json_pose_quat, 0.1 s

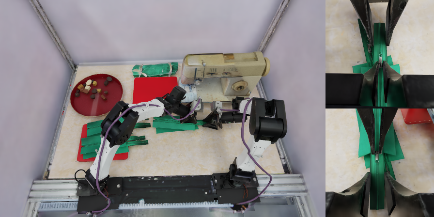R 284 -209 36, 14 93 -34, 99 -15 -1, 25. L 292 -161 48, -17 -84 -51, -98 19 2, 8. Camera -168 6 954, 51 0 -86, -4 -100 -2
{"right": {"position": [0.284, -0.209, 0.036], "rotation": [0.379, -0.621, -0.531, -0.434], "gripper": 0.025}, "left": {"position": [0.292, -0.161, 0.048], "rotation": [0.389, 0.558, -0.666, 0.307], "gripper": 0.008}}

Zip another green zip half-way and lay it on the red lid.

{"right": {"position": [0.283, -0.216, 0.049], "rotation": [0.369, -0.630, -0.534, -0.427], "gripper": 0.000}, "left": {"position": [0.299, -0.107, 0.062], "rotation": [0.376, 0.564, -0.669, 0.306], "gripper": 0.000}}
